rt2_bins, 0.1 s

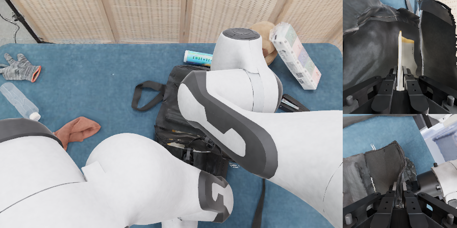R 348 -91 193, -39 3 -92, -80 48 35, 7. L 369 -33 58, 87 -9 -49, 49 -5 87, 8. Camera 160 13 884, 36 2 -93, 5 -100 0

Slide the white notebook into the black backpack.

0 128 128 128 128 128 128 254 130 128 127 128 128 128 255
